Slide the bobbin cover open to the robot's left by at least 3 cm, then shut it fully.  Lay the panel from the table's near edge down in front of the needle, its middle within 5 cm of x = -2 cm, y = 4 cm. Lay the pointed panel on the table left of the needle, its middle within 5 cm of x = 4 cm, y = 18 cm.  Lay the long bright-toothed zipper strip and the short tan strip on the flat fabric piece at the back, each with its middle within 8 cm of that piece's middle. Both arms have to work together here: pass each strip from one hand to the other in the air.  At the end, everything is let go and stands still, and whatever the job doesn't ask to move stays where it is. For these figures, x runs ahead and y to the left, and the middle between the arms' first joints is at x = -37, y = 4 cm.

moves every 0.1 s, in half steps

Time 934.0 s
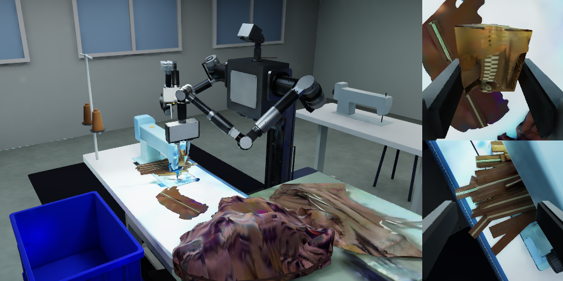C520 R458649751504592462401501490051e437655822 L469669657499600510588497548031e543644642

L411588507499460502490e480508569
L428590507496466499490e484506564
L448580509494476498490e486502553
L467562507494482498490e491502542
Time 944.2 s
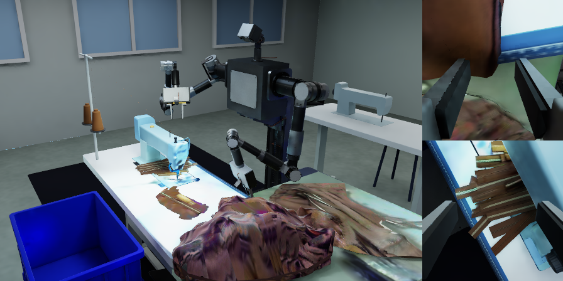C520 R458649751504592462401500490051e436655822 L551712643530594515458499591028e602687648

L500500500
L500500500
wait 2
L500502500500500500473
L500504500500500500473
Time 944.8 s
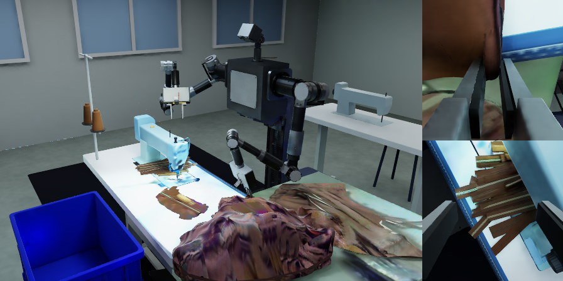C520 R458649751504592462401500490051e436655822 L551712643530594515458499591008e602687648

L500504500500500500493
L500500500500500500493
L500500500500500500493
hold
L496480509
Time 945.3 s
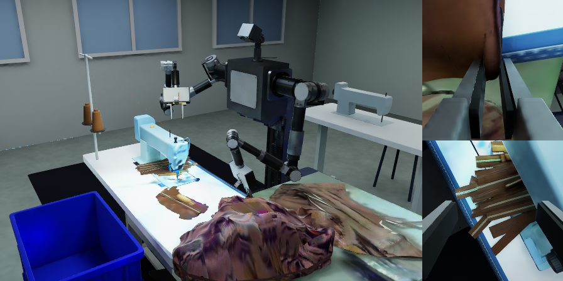C520 R458649751504592462401500490051e436655822 L552712643531594515458500591008e602687648

L493460517
L492476512
L496496502
hold
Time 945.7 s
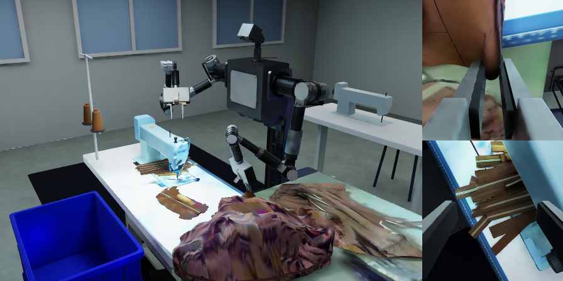C520 R458649751504592462401500490051e436655822 L551708645531594515459499591008e599687650

hold
hold
L486502517e493500507
L450508560498498503493e469500528
L412510612494498508493e447498551
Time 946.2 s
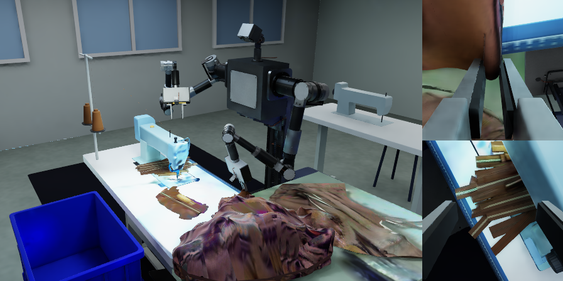C520 R458649751504592462401500490051e436655822 L543709654529595514457500590008e595686654

L395504649495500511493e434494566
L398496658496500514493e431488570
L416488639496500514493e443486560
L447486592498500511493e462490542
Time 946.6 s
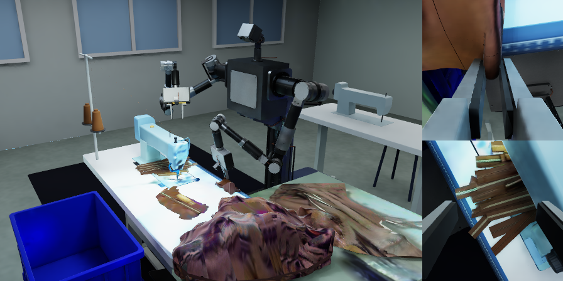C520 R458649751504592462401500490051e436655822 L524708684520597510456499590008e582684666

L481492535e486496517
L498498506
hold
hold
hold
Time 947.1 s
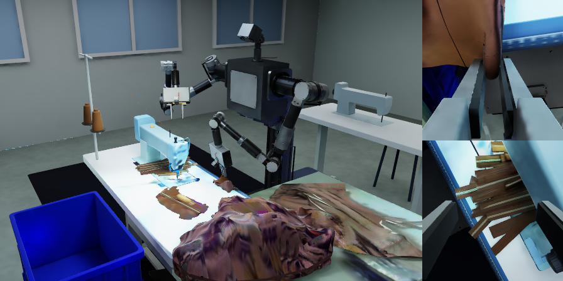C520 R458649751504592462401500490051e436655822 L522708687518598510456499590008e580683669

L482502517e486494503
L442506562499502504493e455480513
L401510612497504508493e424462526
L385510639496502509493e404446535
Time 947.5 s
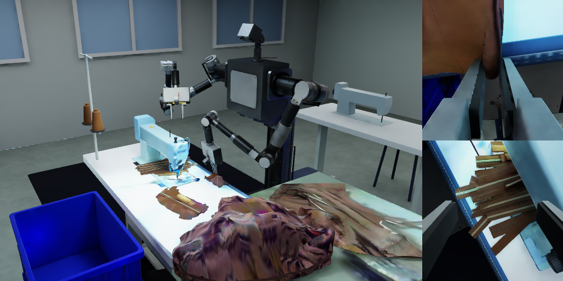C520 R458649751504592462401500490051e436655822 L507710704515598509456498590008e570678672

L392508639493502510493e405438537
L414506613492500509493e420442533
L450502567494500506494e451460523
L482500524e482484509
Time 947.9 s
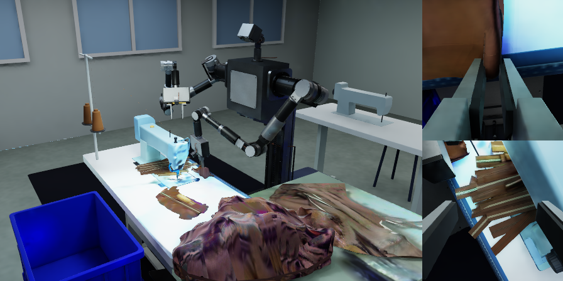C520 R458649751504592462401500490051e436655822 L492711724510599505457499590008e556668678

L496500502
hold
hold
hold
L502500501500500500514
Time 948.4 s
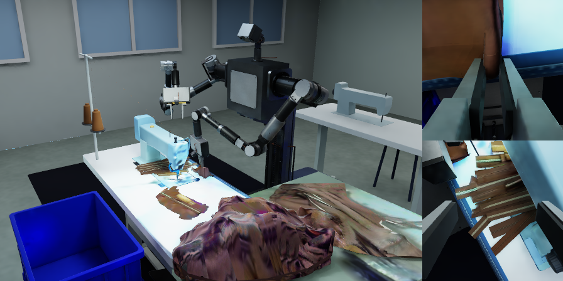C520 R458649751504592462401500490051e436655822 L492711725510599505457499590012e555668678

L500500500500500500513
hold
hold
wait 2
L502454497
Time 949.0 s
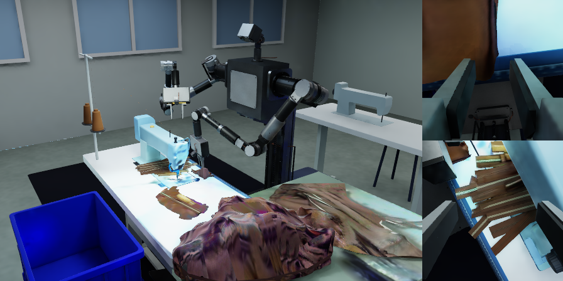C520 R458649751504592462401500490051e436655822 L492709724510599505456500590021e555668677

L504408493500496500500
L510408463498486506500
L522422435494480508500
L532434427496476507505
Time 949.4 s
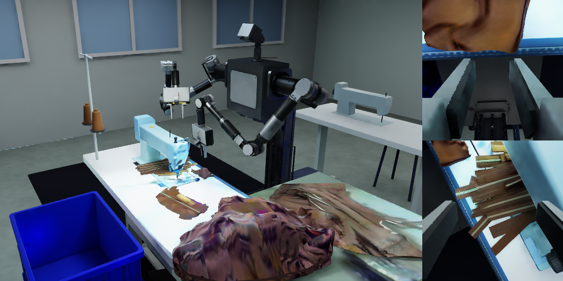C520 R458649751504592462401500490051e436655822 L496691715506600503446500584023e552665671

L533436426496474509505
L534438424496474509500e508502455
L534438424496474507500e502496453
L516466455497484505500
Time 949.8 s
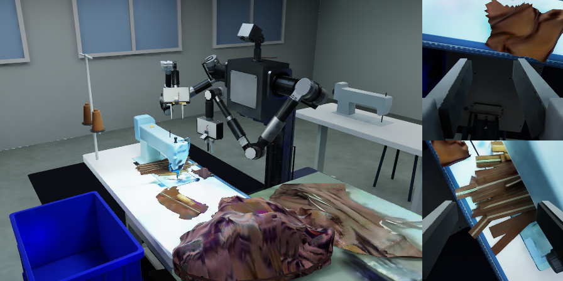C520 R458649751504592462401500490051e436655822 L503678699500600501431500572025e554666664

L501494491
hold
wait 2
L498504489499498497500e499500497
L492516458498490492500e504500486
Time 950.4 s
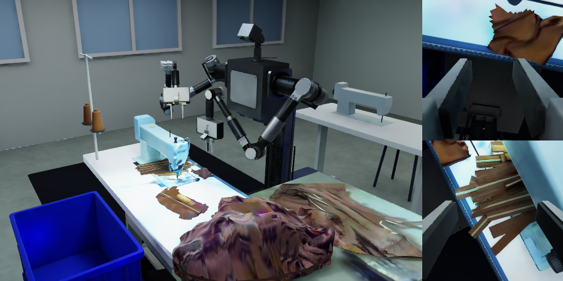C520 R458649751504592462401500490051e436655822 L503679697501600501429500571025e555666662

L487532419498480484500e509502472
L490544382497470479500e513502458
L499552357499464473500e518502452
L512554346503462471500e520500448
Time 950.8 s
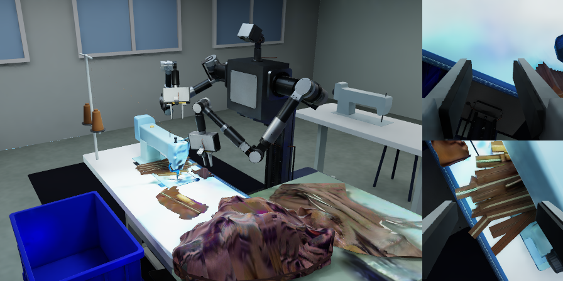C520 R458649751504592462401500490051e436655822 L502689671519598502416515553025e558667654

L526554344506460470500e522500445
L539548353506462473500e523498448
L547544370510464475500e523498455
L547536394512470479500e518498462
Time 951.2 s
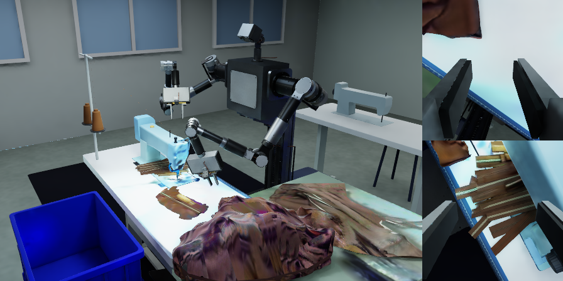C520 R458649751504592462401500490051e436655822 L510699641536592516410530531025e562667644

L539524425510478485500e515498471
L525512456506486492500e509498482
L508504484501494498500e504500493
hold
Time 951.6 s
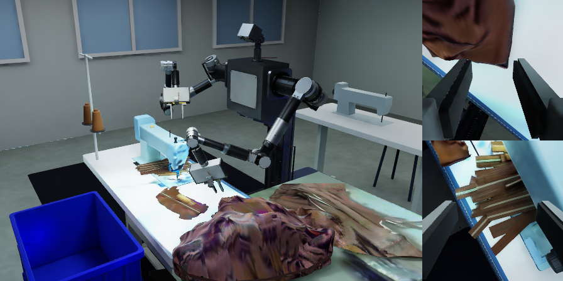C520 R458649751504592462401500490051e436655822 L515702633539589522409534524025e564666641

hold
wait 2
L507516504e509508504
L517542511500496500500e524524511
L520548513501494498500e527526513
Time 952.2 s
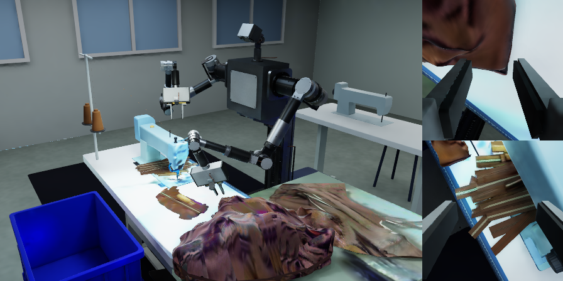C520 R458649751504592462401500490051e436655822 L516707634538589523408533522025e566669642

L512526508e514512507
L503504502
hold
hold
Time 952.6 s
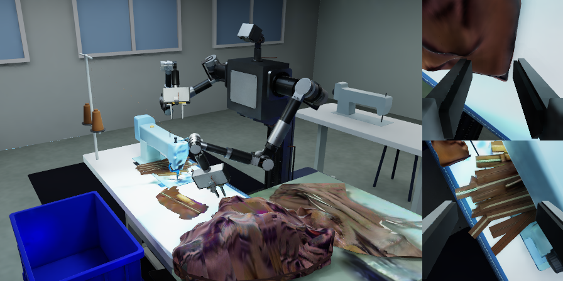C520 R458649751504592462401500490051e436655822 L517709635539589524409534522025e568670643

hold
hold
L500502500
L501504498499502502500
L503504499
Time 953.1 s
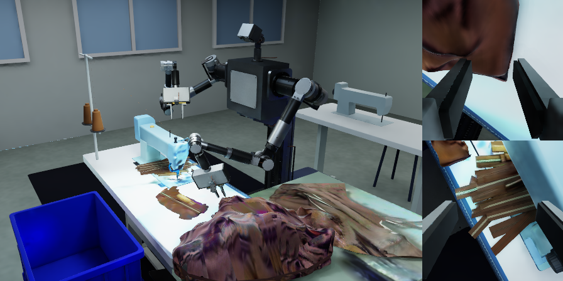C520 R458649751504592462401500490051e436655822 L517709635538590523408533522025e568670642

L503504499
L503504499
L500504500
L500506500e504498486
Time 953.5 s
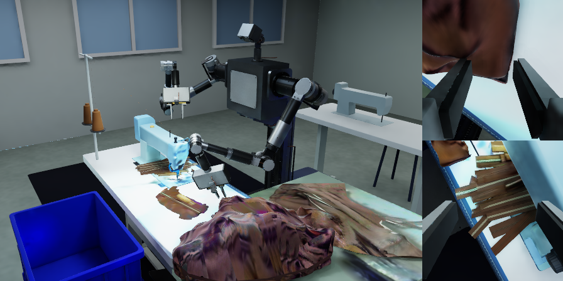C520 R458649751504592462401500490051e436655822 L518710635538590523408533522025e569671642

L500506500e506498484
L502502497
L500502500
L500504500
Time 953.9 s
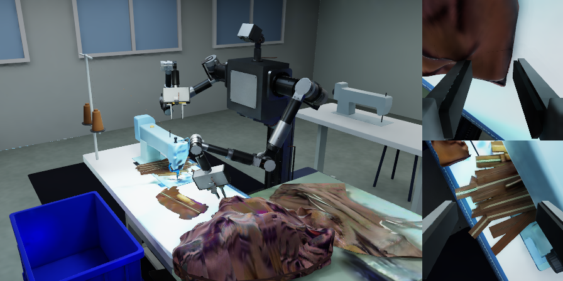C520 R458649751504592462401500490051e436655822 L518711635538590523408533522025e570671641

L500506500
L500500500
L500500500
hold
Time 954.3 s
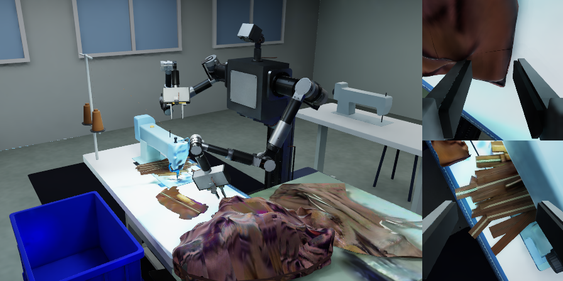C520 R458649751504592462401500490051e436655822 L518711635538590523408533522025e570671640

hold
L500502500500500500475
L500504500500500500475
L500502500500500500495
